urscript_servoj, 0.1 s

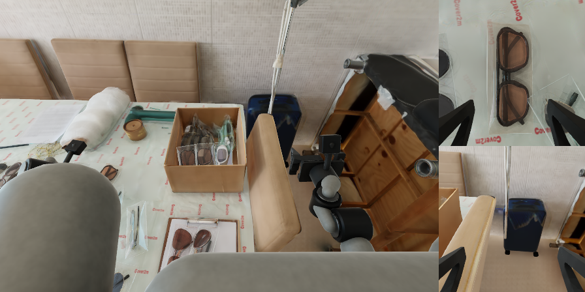R joints 40 15 0 -146 0 23 0, 486 -197 225, 98 0 -18, 1 -100 4, 89. L joints 5 32 28 -92 -15 43 -60, 492 499 86, 50 -12 -86, -22 -97 0, 71. Torso joints 708. Base. Camera 64 61 683, 70 0 -72, 0 -100 0
servoj([0.6993, 0.2699, 0.0036, -2.5404, 0.0013, 0.4088, -0.0001]) # right
rq_move(2) # right
servoj([0.0846, 0.5591, 0.4858, -1.6004, -0.2683, 0.7592, -1.0447]) # left
rq_move(55) # left
set_torso([0.708])
set_base([0.000, 0.000, 0.0000])

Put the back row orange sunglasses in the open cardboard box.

rq_move(3) # right
servoj([0.0368, 0.5200, 0.4605, -1.4590, -0.2683, 0.6570, -0.9977]) # left
rq_move(52) # left
set_base([0.000, 0.000, -0.0004])
